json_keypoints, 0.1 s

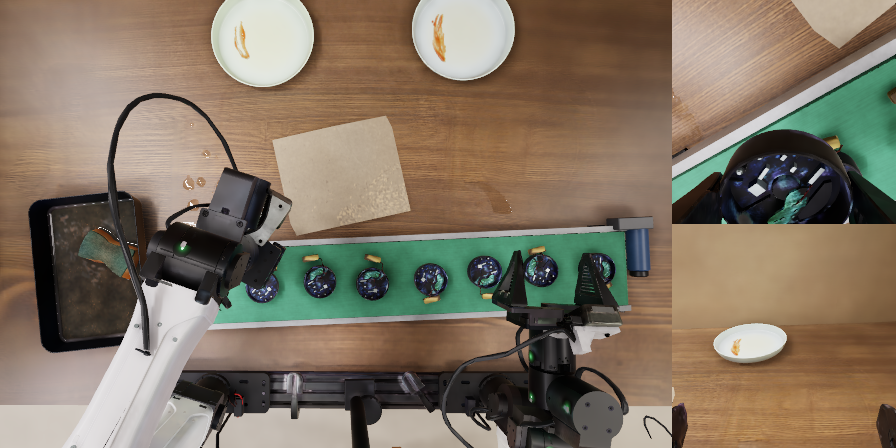R 246 -265 185, 100 -4 -5, -4 -100 -1, 94. L 255 166 105, 0 0 -100, -48 -88 0, 56. Camera 288 32 749, 1 0 -100, 0 -100 0
{"right": {"points": [126.1, -260.0, 191.2, 248.2, -208.0, 186.3, 243.4, -321.9, 184.7]}, "left": {"points": [255.0, 166.0, 224.6, 236.7, 132.4, 104.8, 272.7, 199.0, 104.5]}}

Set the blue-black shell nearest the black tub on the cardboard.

{"right": {"points": [126.1, -260.0, 191.3, 248.2, -208.0, 186.4, 243.4, -321.9, 184.7]}, "left": {"points": [304.1, 103.3, 227.9, 290.9, 72.8, 108.1, 320.4, 130.9, 107.8]}}
